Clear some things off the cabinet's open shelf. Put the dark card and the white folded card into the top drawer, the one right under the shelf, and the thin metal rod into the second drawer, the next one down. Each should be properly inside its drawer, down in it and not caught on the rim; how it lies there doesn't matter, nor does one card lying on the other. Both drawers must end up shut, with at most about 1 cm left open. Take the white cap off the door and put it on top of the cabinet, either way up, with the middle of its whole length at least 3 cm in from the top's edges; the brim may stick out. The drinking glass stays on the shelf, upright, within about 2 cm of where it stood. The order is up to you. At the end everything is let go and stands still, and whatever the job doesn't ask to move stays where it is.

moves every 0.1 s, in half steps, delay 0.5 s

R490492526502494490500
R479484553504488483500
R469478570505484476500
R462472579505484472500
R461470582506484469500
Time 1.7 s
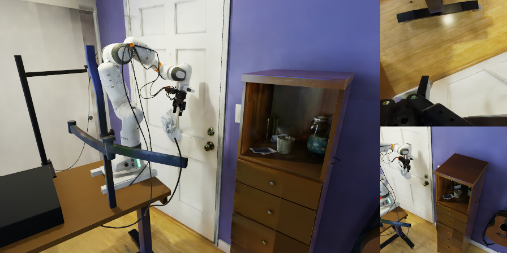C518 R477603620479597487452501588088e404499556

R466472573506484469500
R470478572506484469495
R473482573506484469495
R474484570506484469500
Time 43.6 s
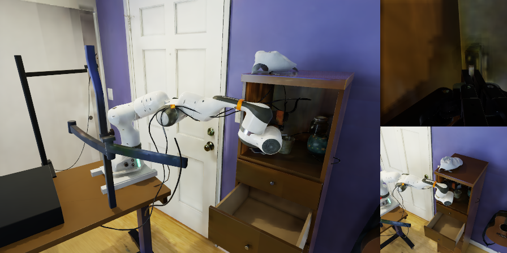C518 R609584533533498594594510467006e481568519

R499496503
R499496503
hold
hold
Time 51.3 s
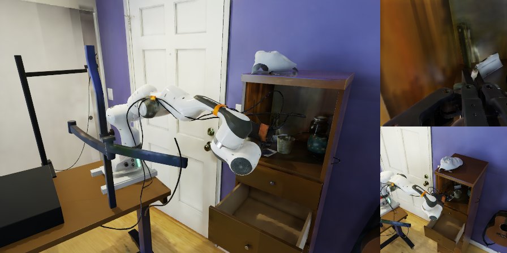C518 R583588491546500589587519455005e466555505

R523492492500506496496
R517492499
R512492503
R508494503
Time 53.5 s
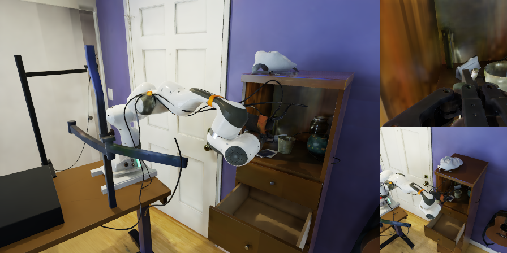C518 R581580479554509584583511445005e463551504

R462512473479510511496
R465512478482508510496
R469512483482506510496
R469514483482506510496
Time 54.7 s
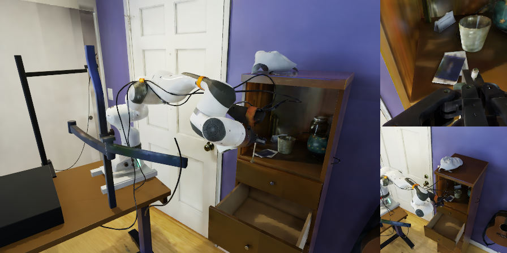C518 R570582460560537570574506433005e457541505

R482506503493502503496
R482506503494502502496
R482504503494502502496
R483504505
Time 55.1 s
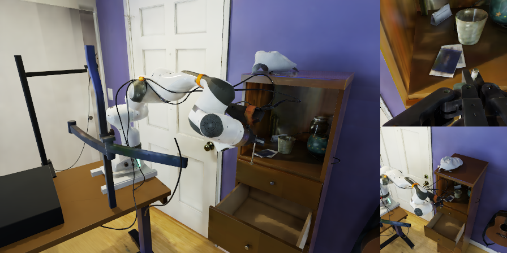C518 R569583458561541568573505432005e457540506

R485506506
R490512507
R495514504
R499512503
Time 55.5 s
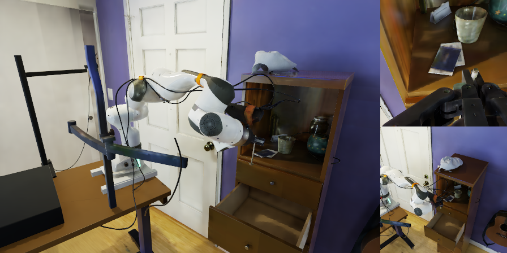C518 R569583458561542567573503432005e456538506

R502508499
hold
R504498498
R506496498
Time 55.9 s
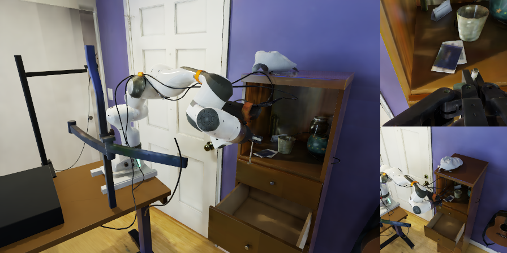C518 R567582459561543566572503431005e456536508

R506496498
R503496497
R503496497
R503496497
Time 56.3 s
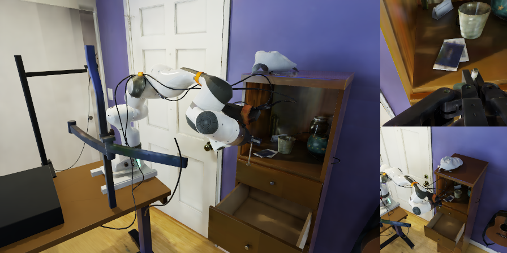C518 R566584459561543567572504431005e456535508

R503498497
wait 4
R518496523507494497496
R534488549514488492496
R548482571519482489496
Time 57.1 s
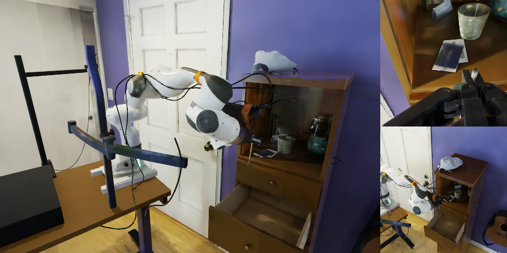C518 R567583459561543566573503431005e456536508

R540484561518484492496
R539486566518484492496
R540482568520484491496
R545478579524482490496
R532482560518484492496
R533486562517484493496
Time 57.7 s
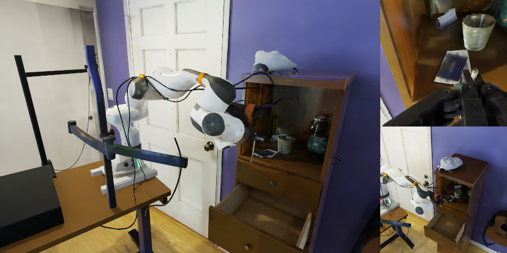C518 R572582466559537572576504435005e458538508

R536486567518484492496
R541484576520482491496
R546488582521482493496
R550492585519482494496
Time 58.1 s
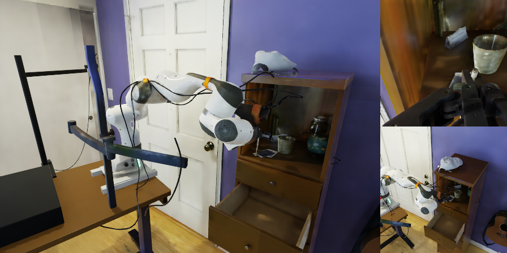C518 R579580476555528578581505441005e461542508

R548494582517482495496
R546494582517482495496
R546492581519482494496
R544492577517484495496
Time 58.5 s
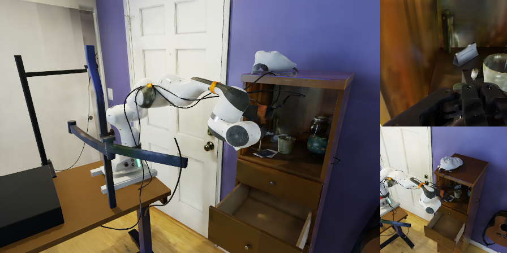C518 R585579486551520584585505448005e464547508

R544494577517486495496
R543496579515486496496
R536496569513488494496
R539498570509492496496
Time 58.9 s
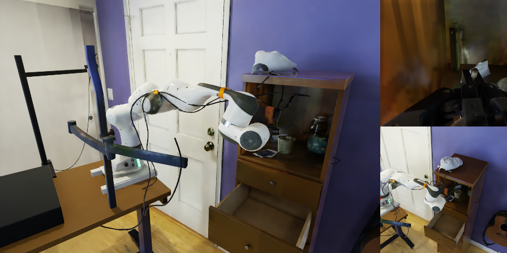C518 R593579498544512589589506455005e470554509

R542500571507496497496
R534496553506498499496
R540498557506502499496
R543500560506504498496
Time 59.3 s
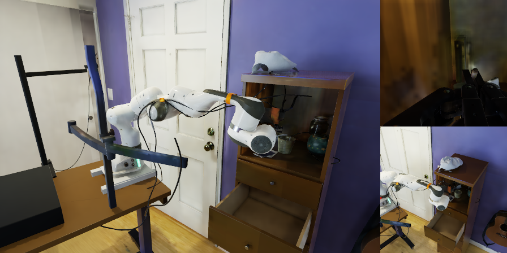C518 R600580510539505592592507460005e474561512

R551504557506506498496
R552508554506506499496
R550510535507510497496
R547508517506512493496
